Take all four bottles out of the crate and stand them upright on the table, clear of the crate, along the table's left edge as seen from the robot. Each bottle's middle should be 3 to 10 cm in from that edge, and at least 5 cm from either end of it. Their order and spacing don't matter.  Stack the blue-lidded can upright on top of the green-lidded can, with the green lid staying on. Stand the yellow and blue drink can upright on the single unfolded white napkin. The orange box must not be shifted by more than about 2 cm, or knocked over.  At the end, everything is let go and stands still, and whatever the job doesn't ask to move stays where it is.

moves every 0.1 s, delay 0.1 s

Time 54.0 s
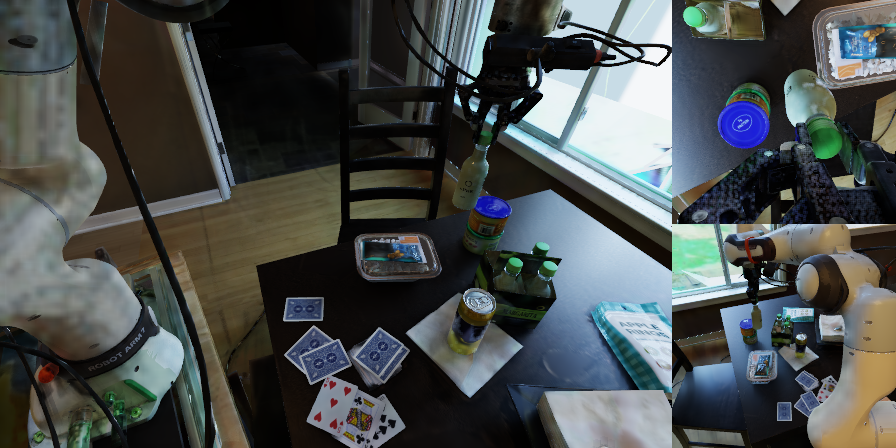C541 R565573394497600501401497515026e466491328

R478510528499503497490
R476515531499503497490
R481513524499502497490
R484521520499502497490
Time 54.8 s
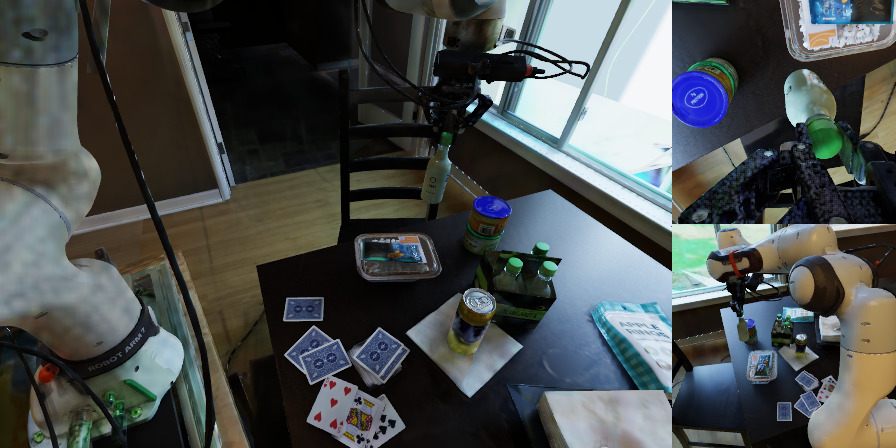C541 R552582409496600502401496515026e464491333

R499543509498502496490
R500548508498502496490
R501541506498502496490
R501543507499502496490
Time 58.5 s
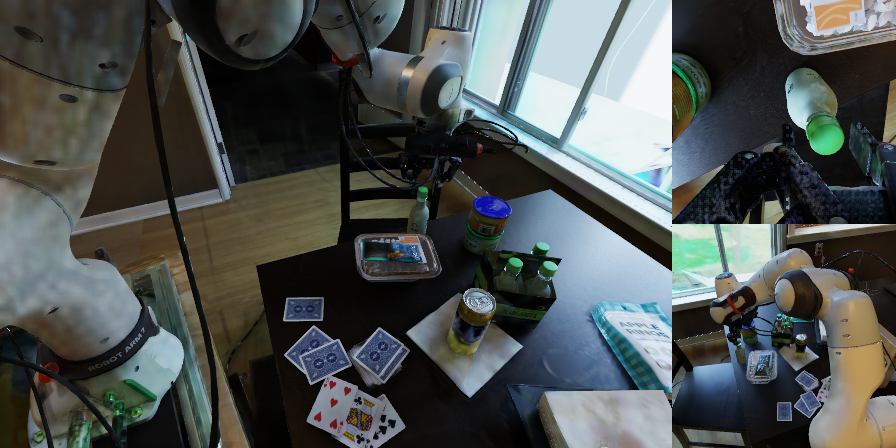C541 R549618416501600500401501517046e472501340

R513463473
R518471464500500503500
R520484460501499504500
R521494459501499505500
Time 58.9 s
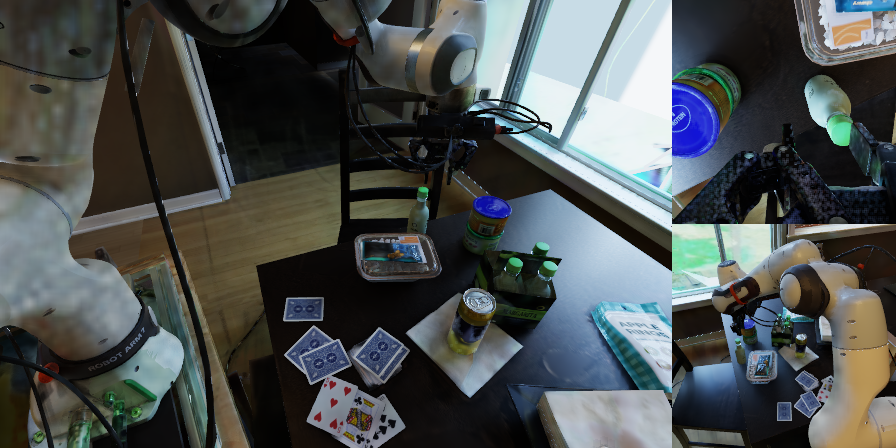C541 R555607409504600499402504518046e469497336

R521499461501498505500
R515501472502498505500
R516501474502498504500
R518501473502498504500
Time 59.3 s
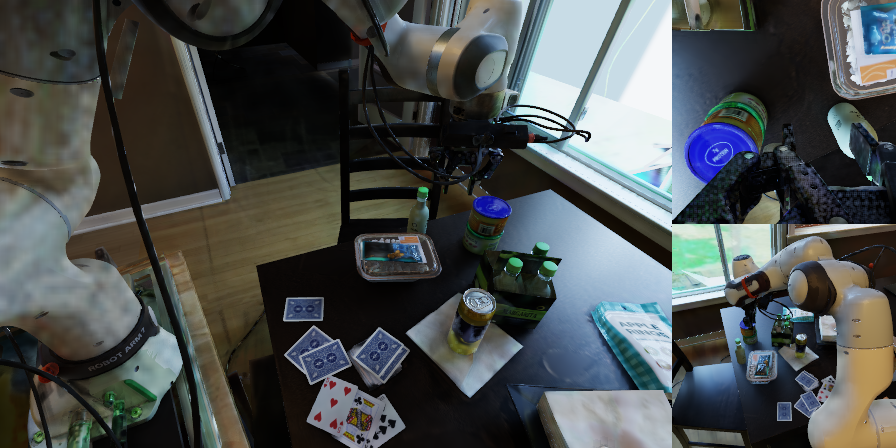C541 R562606397503600499402504519046e470496332

R522502469502498504500
R519503475502499504500
R521504474502499505500
R522505473502498505500
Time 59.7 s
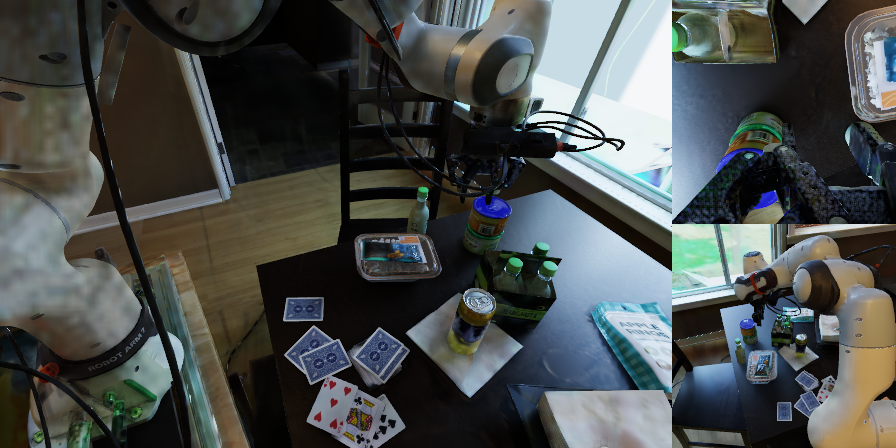C541 R569605387504600498402504519046e471497328

R525505470503498505500
R521506477503498504500
R522506475503499504500
R523506474503498504500
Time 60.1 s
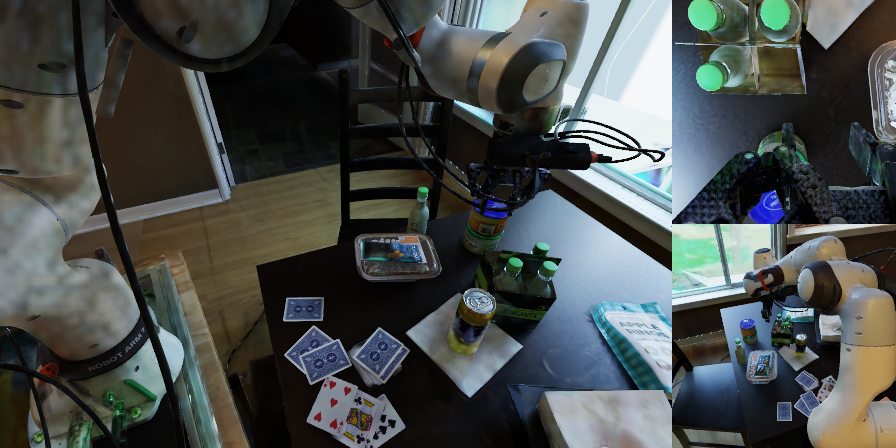C541 R576605377504600498402504519046e473498325

R526506470503498504500
R522506477503498504500
R523507475503499505500
R523507475503498505500
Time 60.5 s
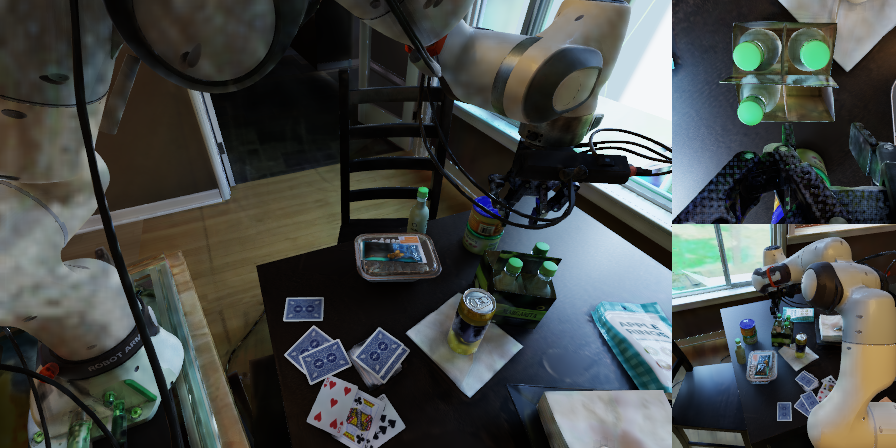C541 R582605367504600497402504519046e476501323

R524507475503498504500
R523508477504498504500
R516508486504498504500
R512512491504498504500
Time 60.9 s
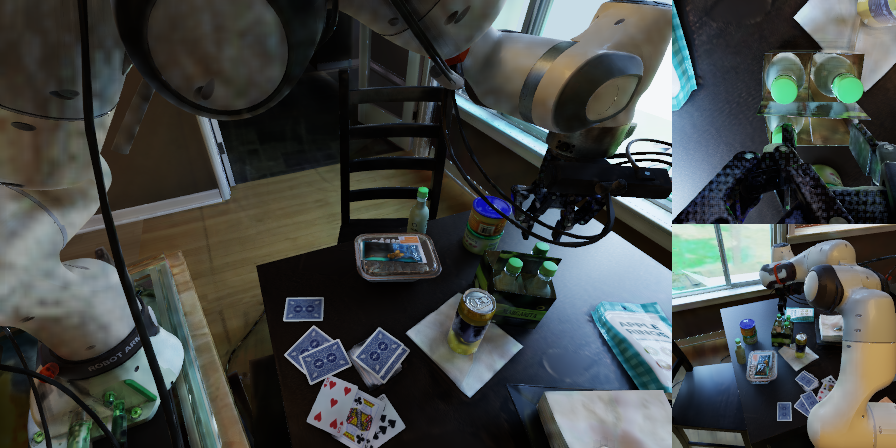C541 R589605358503600497402504519046e478504321

R510515495504498504500
R508517496503498504500
R508517496503498504500
R507515496503499504500
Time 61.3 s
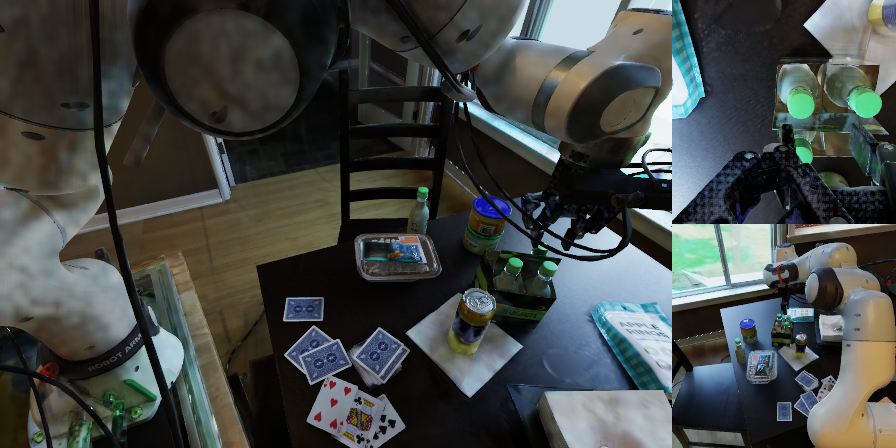C541 R591607355503600497402503519046e480507320

R507514496503499503500
R506513496503498503500
R506513495503498503500
R506512496503498503500
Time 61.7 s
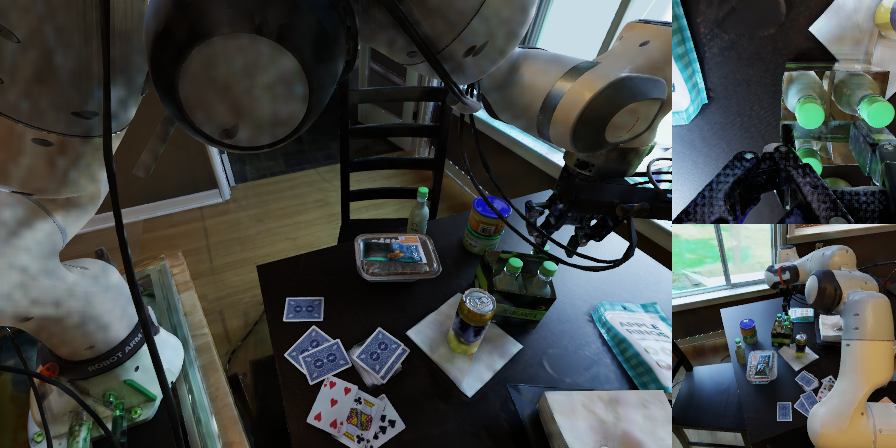C541 R593609354502600497402503520046e482509319

R505511498503498503500
R503509500503498503500
R502508501503498503500
R501507501503498503500
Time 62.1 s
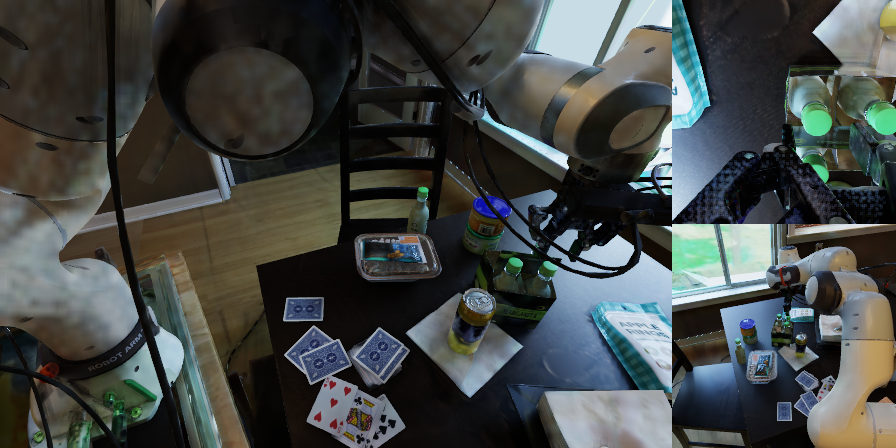C541 R594610353502600498402503520046e483510319

R501507501503498503500
R501506502503499503500
R501505502502499502500
R501503502
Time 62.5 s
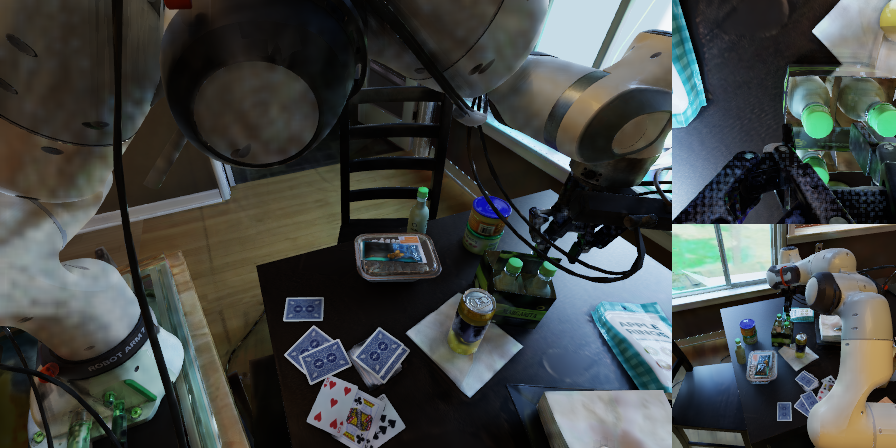C541 R594612353501600499402501519046e483512319

R500500501
R499499501
R498498501
R498498501
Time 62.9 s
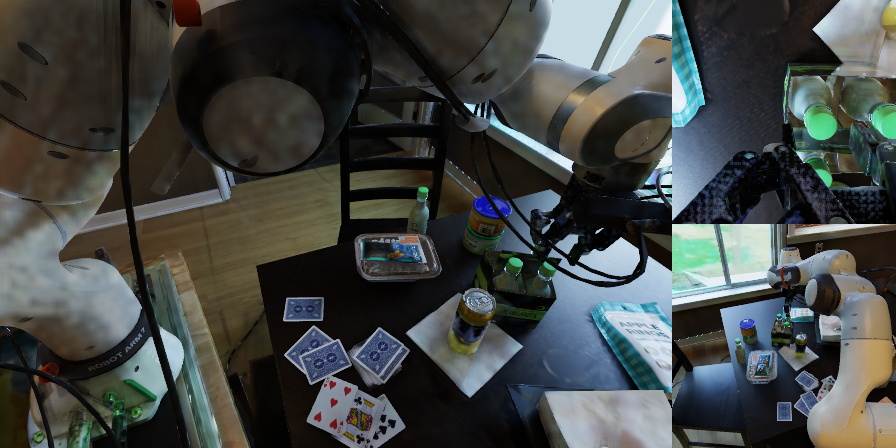C541 R595612353500600500402500518046e484513319

R498498501
R498499500
R498499499
R498499499
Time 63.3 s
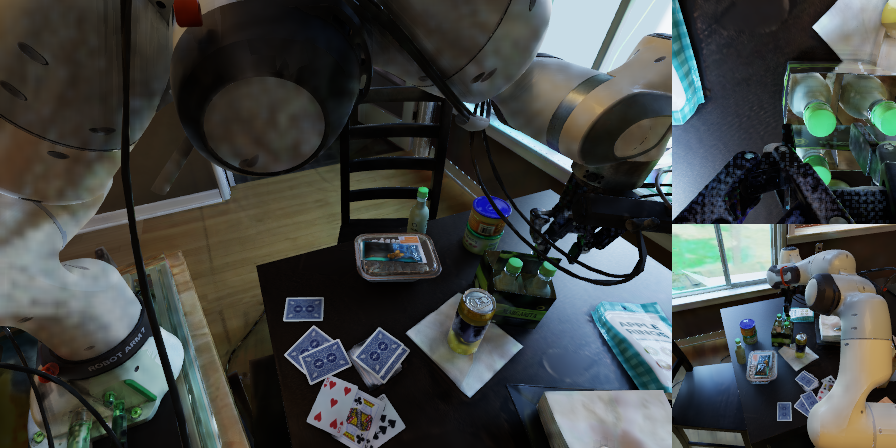C541 R595612353500600500402500518046e484513319

R498499499
R498499499
R498499499
R498499499
R498499499
R498499499
R498499499
R498499499
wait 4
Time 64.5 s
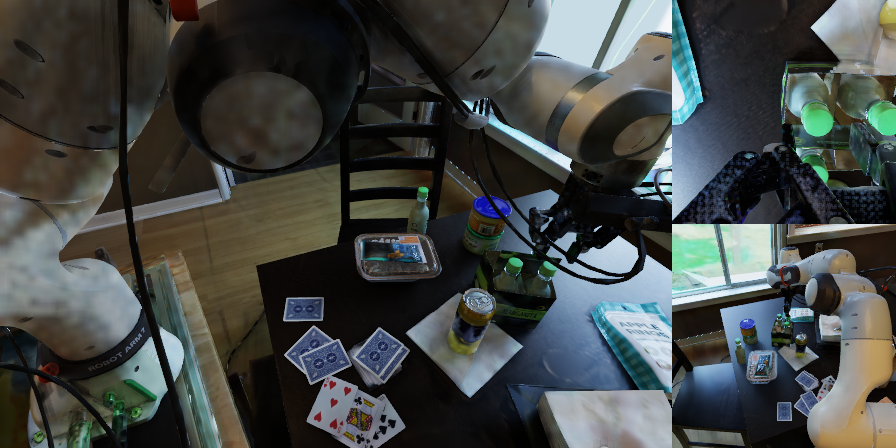C541 R594612353500600500402500518046e484513319

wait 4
R501506500
R501511500
R501514500
R503516500
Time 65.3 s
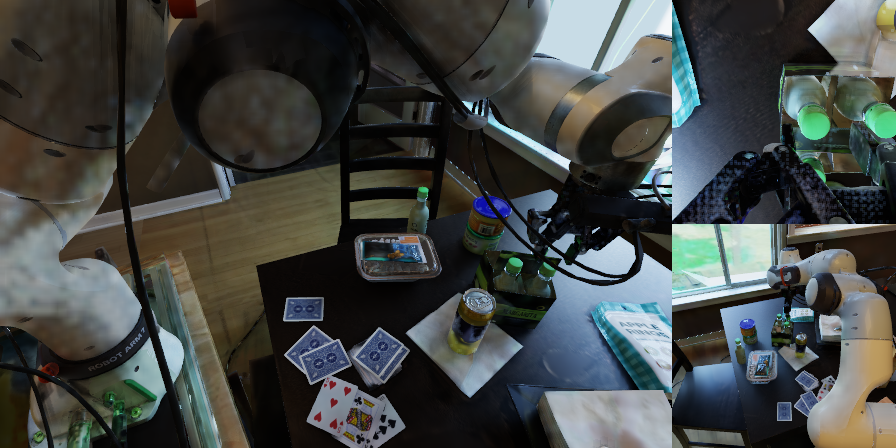C541 R593613353499600500402499518046e484512319

R505516500
R506516500
R507517500
R508517501
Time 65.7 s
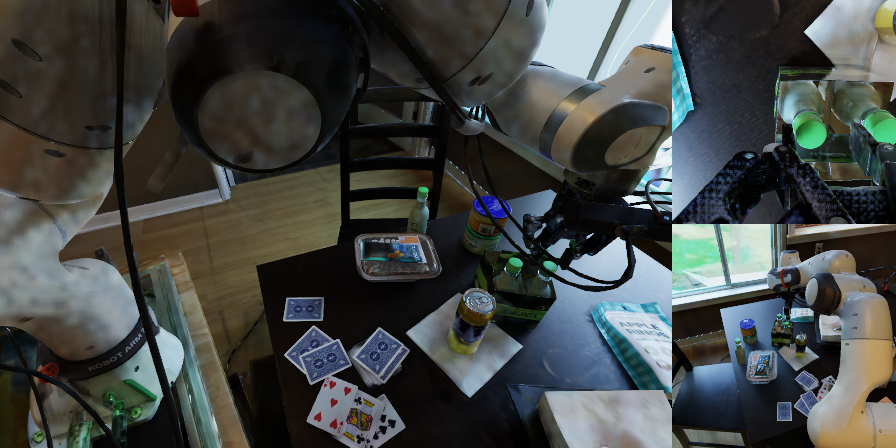C541 R592615352498600500402498518046e484513319

R508516501
R509513501
R509510501
R509508501
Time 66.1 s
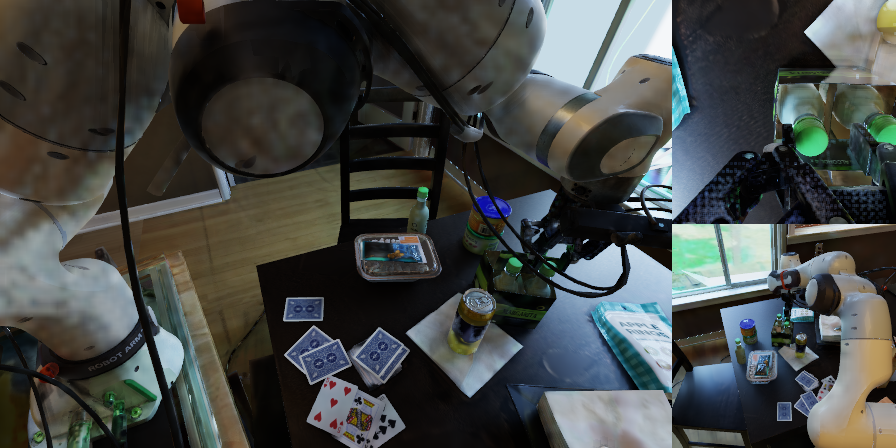C541 R592618352498600500402498518046e484513318

R509507501
R509507501
R508507501
R507506501
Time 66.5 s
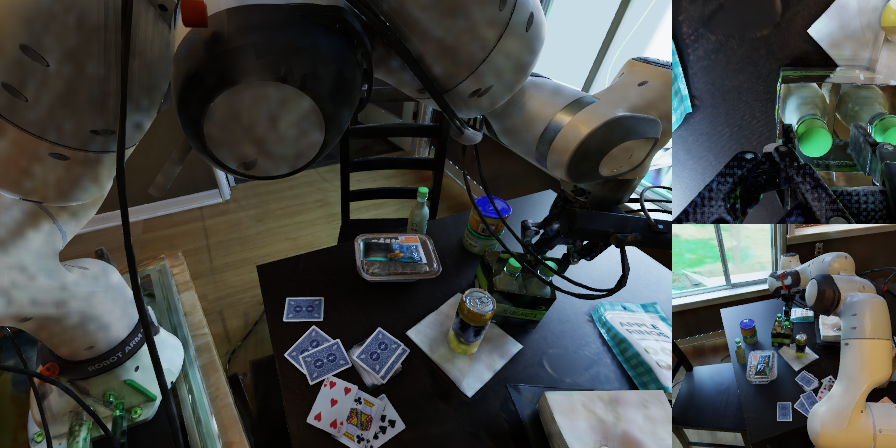C541 R593619352499600500402499518046e485514318

R506503501
R504500501
R503498501
R501498502
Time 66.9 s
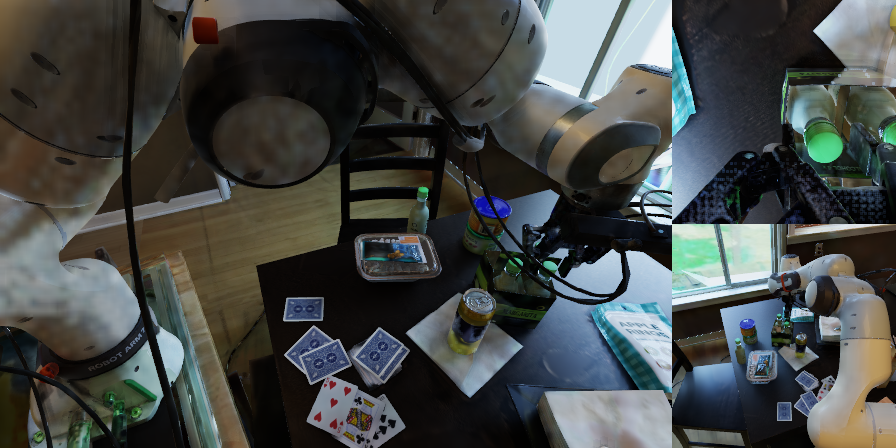C541 R594620352500600500402500518046e485515318

R499499502
R498500501
R498500500
R498500499
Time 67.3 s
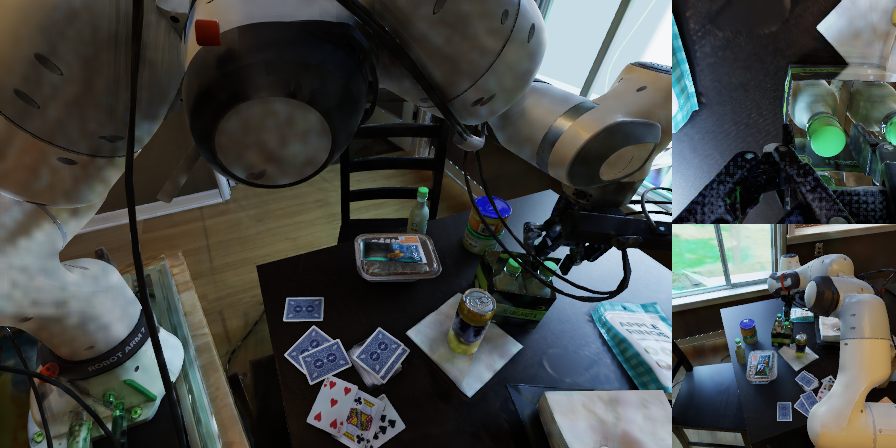C541 R595620353500600500402500518046e485516319

R498500498
R498500498
R498500498
R498500498
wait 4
R500499500500500500460
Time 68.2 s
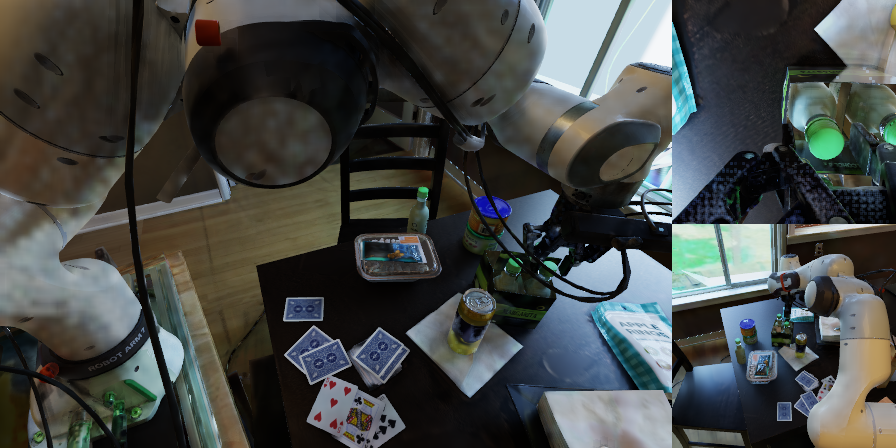C541 R594620353500600500402500518046e485516319

R500499500500500500460
R500499500500500500460
R500499500500500500468
R500498500500500500475
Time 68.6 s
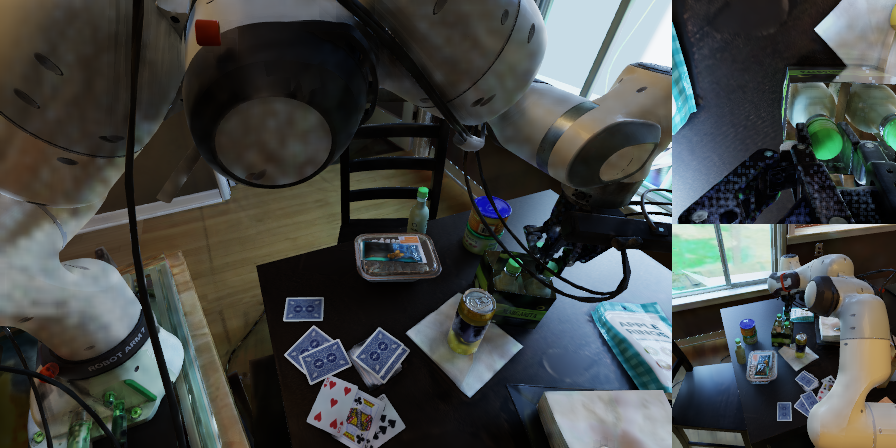C541 R594620353500600500402500518026e485516319

R500498500500500500475
R497484501500500500475
R494470503
R494449503
R495432503
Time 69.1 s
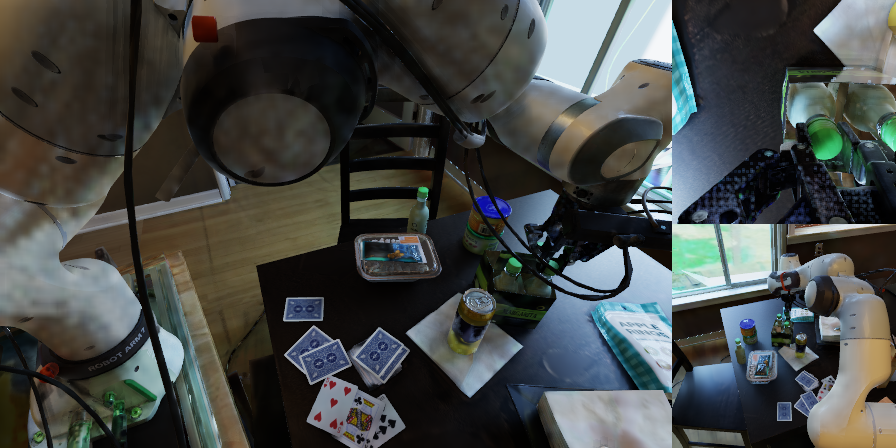C541 R594618353500600499402500518026e485514319

R495422503
R495419503
R495421503
R495424504503500501490
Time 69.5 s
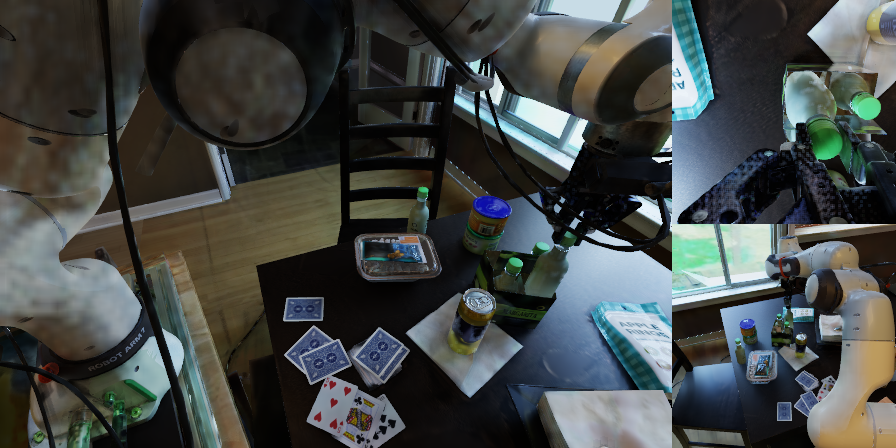C541 R594597352500600497402501518026e481508319

R496432504504500501490
R497438505504499501490
R498459505504498500490
R499477506504498500490
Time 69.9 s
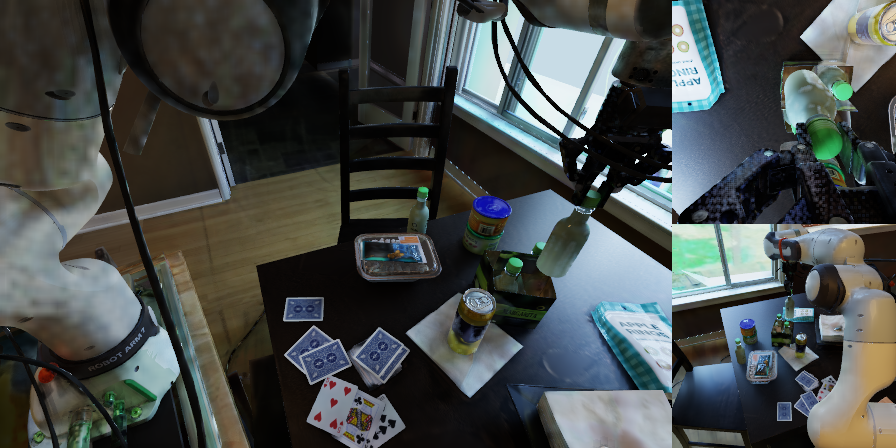C541 R593577352500600497402501520026e478503320

R499491507504497501490
R498497507503497501490
R499497507503497501490
R500497507504497500490
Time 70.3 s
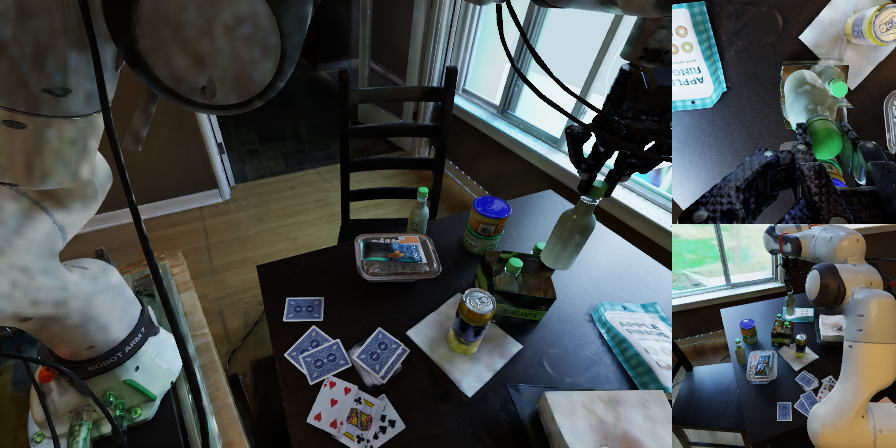C541 R593574352500600497402501520026e477503320

R500497506503498500490
R500497504
R501498502
hold
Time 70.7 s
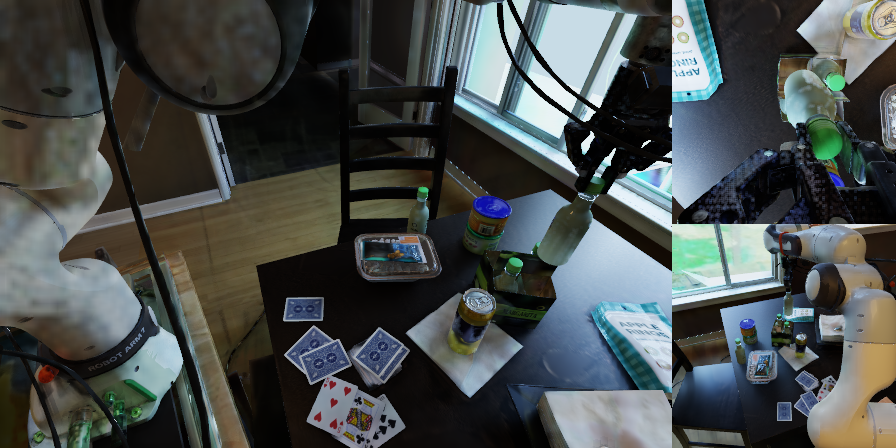C541 R593573353500600500402500519026e477503320

hold
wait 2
R494500514
R489500528
R486500532
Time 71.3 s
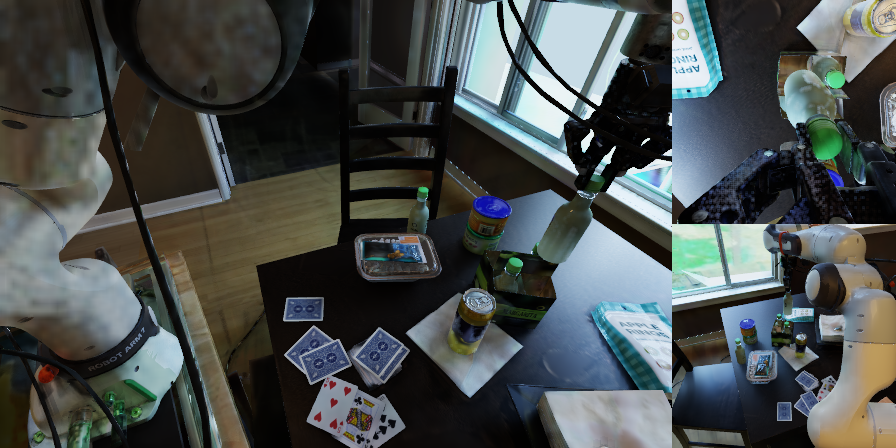C541 R592573355500600501402500518026e477503321

R482501538
R480502539
R478501540
R482500531498502499490
